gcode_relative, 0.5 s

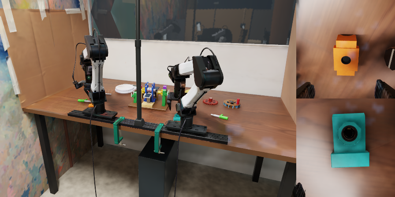R 130 -178 78, 25 6 -97, 20 -98 -1, 81. L 119 377 87, -2 -2 -100, 93 38 -3, 58. Camera -982 -405 575, 88 32 -36, 34 -94 0

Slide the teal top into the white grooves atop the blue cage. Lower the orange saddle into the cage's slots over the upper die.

T1 G91 G1 X0.2 Y0.0 Z0.5 A0.2 B-0.3 C0.1 S80.2
T2 G91 G1 X0.0 Y0.0 Z0.0 A0.0 B0.0 C0.0 S57.5
